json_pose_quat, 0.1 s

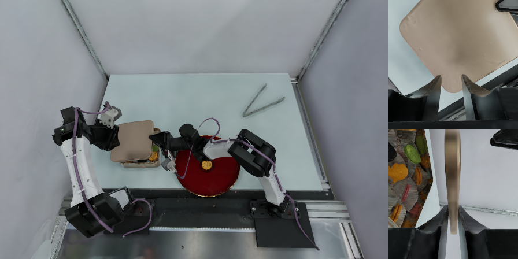R 259 214 147, -4 99 -16, -2 16 99, 13. L 218 349 213, 53 -32 -79, -52 -85 -1, 30. Camera -169 6 959, 51 3 -86, 2 -100 -2
{"right": {"position": [0.259, 0.214, 0.147], "rotation": [0.009, 0.024, -0.760, -0.649], "gripper": 0.013}, "left": {"position": [0.218, 0.349, 0.213], "rotation": [0.084, 0.909, -0.259, 0.315], "gripper": 0.030}}

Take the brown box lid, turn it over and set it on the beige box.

{"right": {"position": [0.266, 0.214, 0.142], "rotation": [-0.008, 0.021, -0.754, -0.657], "gripper": 0.000}, "left": {"position": [0.223, 0.347, 0.220], "rotation": [0.095, 0.903, -0.260, 0.329]}}
